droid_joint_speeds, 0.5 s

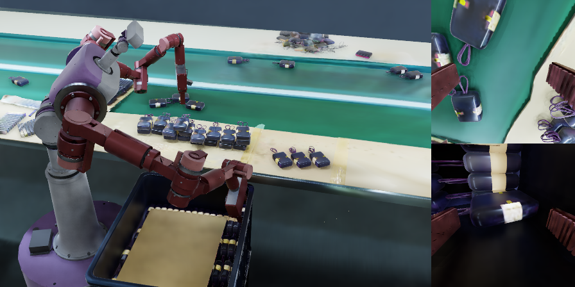R joints 29 59 -9 -79 73 51 -104, 568 -225 -121, 27 22 -94, 34 89 31, 92. L joints -2 58 -56 -115 -63 128 -55, 381 402 73, 1 0 -100, -1 -100 0, 92. Camera 266 -1612 1173, 11 82 -56, 99 -14 0

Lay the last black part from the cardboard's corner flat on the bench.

[-0.05, 0.04, 0.00, 0.07, -0.02, -0.03, -0.01, 0.00, 0.00, 0.00, 0.00, 0.00, 0.00, 0.00, 0.00, 0.00]
